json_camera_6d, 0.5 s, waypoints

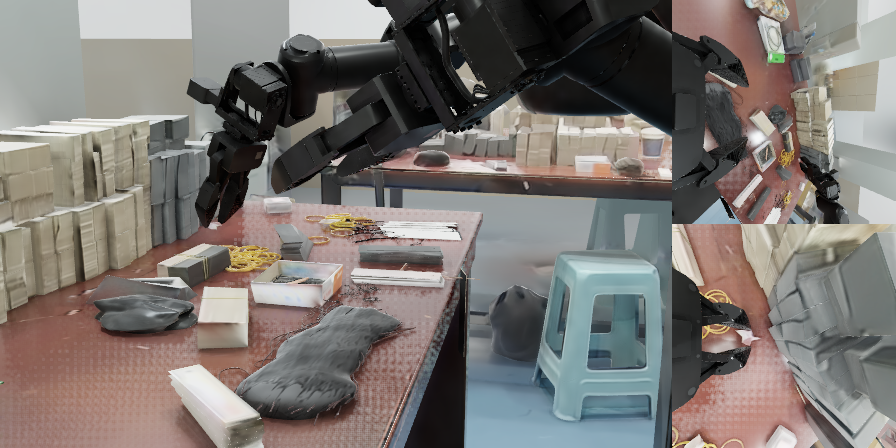R -210 -7 1431, -34 82 45, 60 -18 78, 32. L -32 -39 815, -64 43 64, 62 -20 76, 92. Camera 354, 0 -97 -23
{"right": {"position": [-0.210, -0.007, 1.431], "rotation": [-0.721, -0.538, 0.437, 0.603, -0.176, 0.778], "gripper": 0.032}, "left": {"position": [-0.032, -0.039, 0.815], "rotation": [-0.456, -0.880, 0.136, 0.620, -0.204, 0.758], "gripper": 0.092}}

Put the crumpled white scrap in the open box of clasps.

{"right": {"position": [-0.107, -0.005, 1.279], "rotation": [-0.903, -0.428, -0.032, 0.072, -0.226, 0.971], "gripper": 0.027}, "left": {"position": [-0.032, -0.039, 0.815], "rotation": [-0.456, -0.880, 0.136, 0.620, -0.204, 0.758], "gripper": 0.092}}
